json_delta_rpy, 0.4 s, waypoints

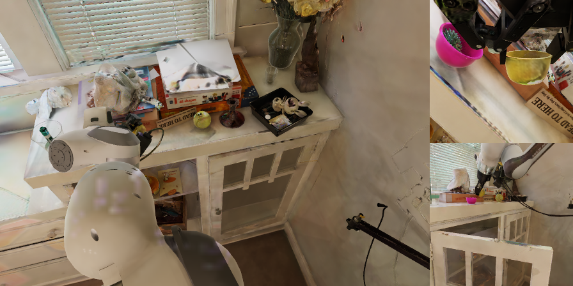R 795 -57 78, 60 -50 -62, 9 -73 68, 58. Camera 148 -3 747, 55 -30 -78, -48 -88 0

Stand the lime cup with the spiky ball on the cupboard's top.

{"arm": {"position": {"x": -6.6, "y": -12.5, "z": -8.7}, "rotation": {"roll": 17.5, "pitch": -8.9, "yaw": -11.4}, "grip": 0.20}}
